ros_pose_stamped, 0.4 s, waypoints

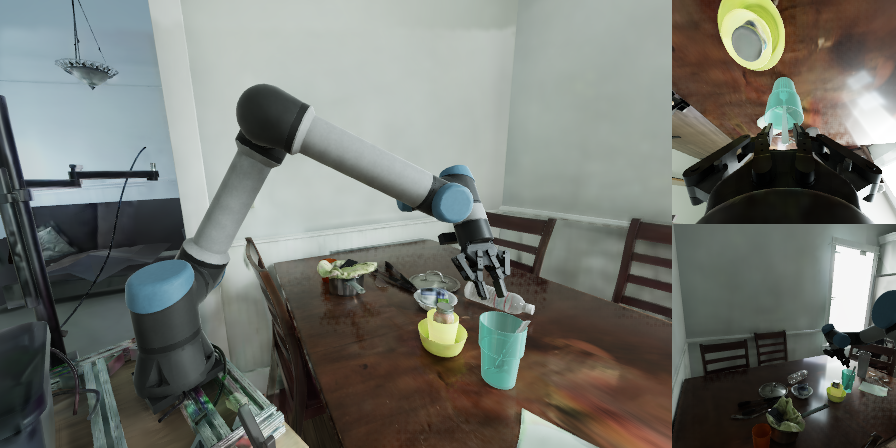R 501 475 195, 41 -35 -84, 64 77 -1, 33. Camera 602 -158 475, -63 74 -21, 77 64 -4
pose: {position: {x: 0.5008, y: 0.4754, z: 0.1950}, orientation: {x: 0.326, y: 0.903, z: -0.102, w: 0.263}}
gripper: {position: 0.0335}

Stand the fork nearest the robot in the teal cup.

pose: {position: {x: 0.4987, y: 0.4792, z: 0.2049}, orientation: {x: 0.326, y: 0.902, z: -0.098, w: 0.264}}
gripper: {position: 0.0336}
